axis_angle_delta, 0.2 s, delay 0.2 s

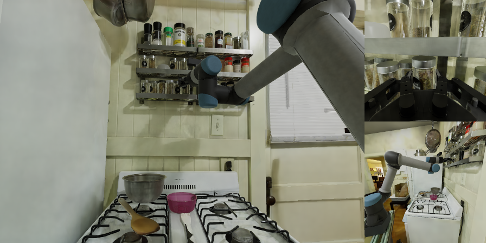R 816 119 555, 100 -5 0, -5 -100 0, 41. Camera -61 502 277, 92 -38 9, -38 -92 1

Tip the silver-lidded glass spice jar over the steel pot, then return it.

position: -0.2 0.0 0.4; rotation: 0.10 -0.99 0.14 0.2; gripper: 0.0
